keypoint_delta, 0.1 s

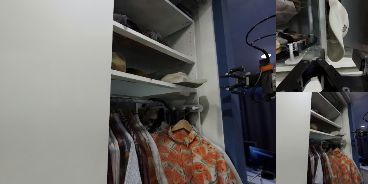R 426 -161 701, -81 -5 59, 7 -100 1, 53. Camera 821, 0 -16 99, 100 0 0

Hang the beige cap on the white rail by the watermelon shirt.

R500481512500483503507493503
